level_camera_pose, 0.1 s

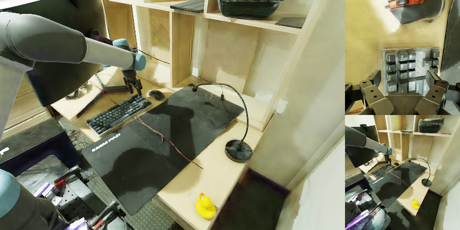R -220 602 895, 17 97 -16, 71 -23 -67, 77. Camera 668, 0 65 76, 100 0 0
R445651474517597484571477433077

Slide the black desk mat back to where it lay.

R441650463511598482572479434077
